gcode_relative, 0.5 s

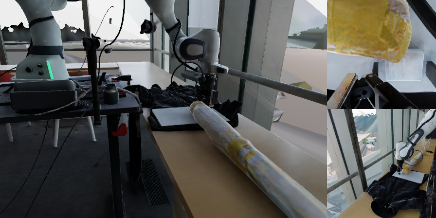R 661 -166 35, 0 0 -100, -18 98 0, 69. Camera 243 -1041 357, 23 92 -32, 97 -24 1

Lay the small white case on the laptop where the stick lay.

G91 G1 X-0.1 Y0.3 Z-0.3 A0.2 B-0.1 C0.0 S25.7
